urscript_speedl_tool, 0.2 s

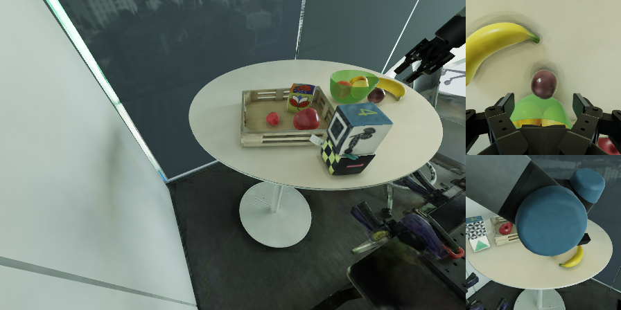R 546 277 590, -45 88 12, -25 1 -97, 72. Camera 379, -7 72 70, 100 9 0

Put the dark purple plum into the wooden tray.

speedl(in_tool([-0.002, 0.001, 0.060, 0.00, 0.00, 0.00]), a=5)
rq_move(40)
